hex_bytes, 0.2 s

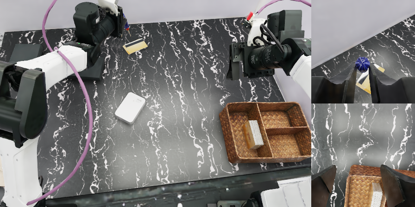R 295 533 394, -11 82 56, 98 0 19, 72. L -88 532 609, 42 12 90, 91 0 -42, 19. Camera 708, 5 89 46, 100 -6 0

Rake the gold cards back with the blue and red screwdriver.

80080080080080080032D80B7FE7FA800800800FFF
